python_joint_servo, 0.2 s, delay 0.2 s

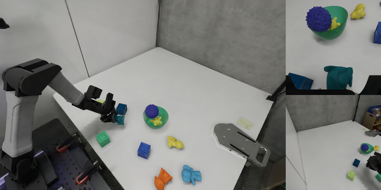R joints 18 124 53 17 42 56, 422 48 76, 62 -50 -60, -72 -67 -18, 42. Camera 168 -418 741, 52 50 -69, 70 -71 1
arm.servo_j([0.320, 2.168, 0.925, 0.299, 0.733, 0.983])
arm.gripper.move(0.042)

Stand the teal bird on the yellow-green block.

arm.servo_j([0.259, 1.983, 0.870, 0.103, 0.348, 1.159])
arm.gripper.move(0.036)
